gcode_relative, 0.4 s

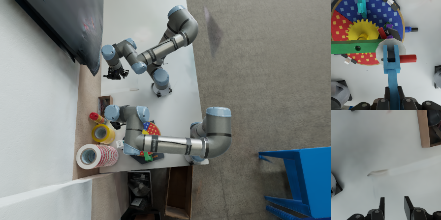R 268 -400 271, 0 1 -100, 86 -51 0, 31. L 269 -29 359, -28 3 -96, -15 -99 1, 14. Camera 219 244 1429, -11 -24 -96, -91 42 0

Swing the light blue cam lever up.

T1 G91 G1 X0.0 Y0.0 Z0.0 A0.0 B0.0 C0.0 S31.0
T2 G91 G1 X7.8 Y-1.1 Z1.8 A1.0 B7.0 C0.0 S0.0
